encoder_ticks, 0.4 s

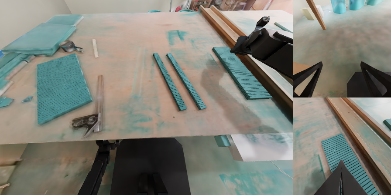R joints -61 57 65 -85 -76 -48 41, 687 -468 70, 67 -30 -68, -40 -92 1, 0. L joints -28 -8 3 71 1 1 15, 303 298 -350, 84 8 -53, 0 -99 -15, 100. Torso joints 120. Base. Camera 220 25 362, 50 0 -87, 0 -100 0
1355,2697,2786,1080,1189,1498,2516,0,1729,1956,2087,2851,2054,2056,2215,100,120,0,0,2048

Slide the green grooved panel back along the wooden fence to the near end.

1387,2696,2777,1101,1176,1518,2471,0,1729,1956,2087,2851,2054,2056,2215,99,120,0,0,2048
